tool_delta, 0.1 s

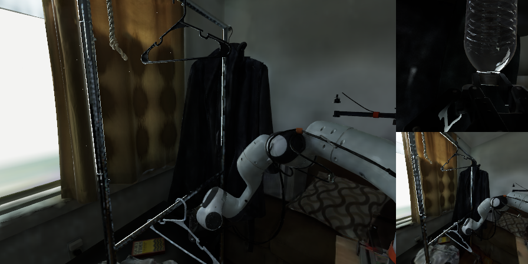R -18 638 988, -23 42 88, -97 1 -25, 28. Camera 838, 0 19 98, 100 1 0

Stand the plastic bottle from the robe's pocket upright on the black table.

R502500501500500500472
